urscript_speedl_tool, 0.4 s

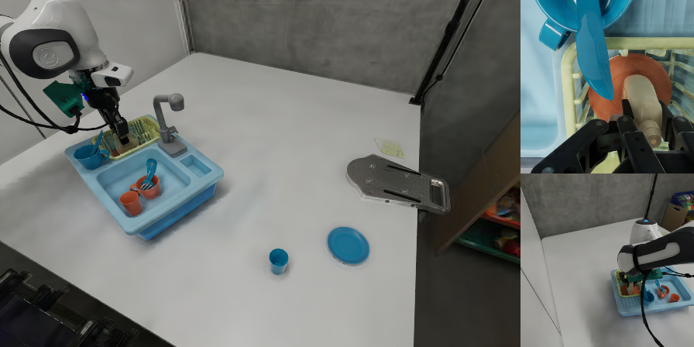R -395 457 599, -1 100 1, -72 -1 69, 28. Camera 567, 1 71 71, 100 -1 0

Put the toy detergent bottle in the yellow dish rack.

speedl(in_tool([0.001, 0.000, 0.000, 0.01, 0.01, 0.00]), a=5)
rq_move(89)
